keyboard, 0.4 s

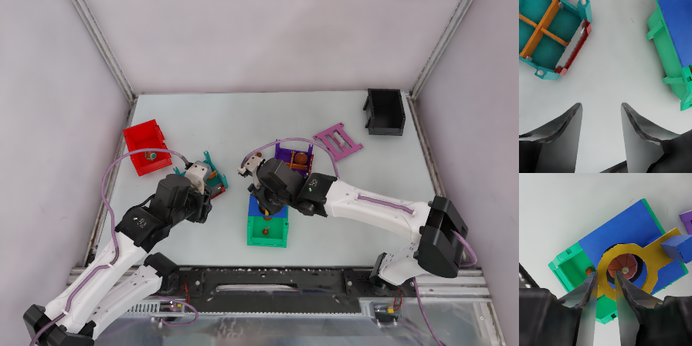R -10 803 371, -53 74 40, 60 0 80, 16. L -180 806 365, 33 67 67, 91 -3 -42, 35. Camera 968, -2 87 50, 100 3 0

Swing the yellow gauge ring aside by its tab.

R> a11 f17 s9 q1 j1 x16 L> d1 f1
